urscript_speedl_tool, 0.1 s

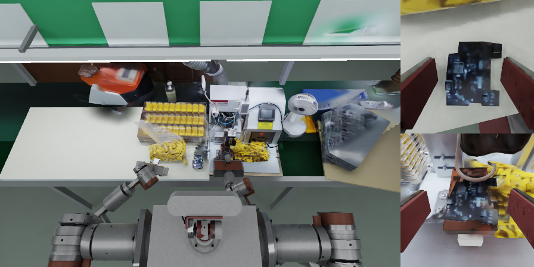R 122 1229 584, 0 51 86, 100 0 0, 71. L -257 1280 528, 9 93 36, 97 0 -25, 54. Camera 1302, -1 86 51, 100 2 0

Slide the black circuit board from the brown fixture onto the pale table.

speedl(in_tool([0.000, 0.000, 0.000, 0.00, 0.00, 0.00]), a=5) # right
rq_move(39) # right
speedl(in_tool([0.000, 0.000, 0.000, 0.00, 0.00, 0.00]), a=5) # left
rq_move(93) # left
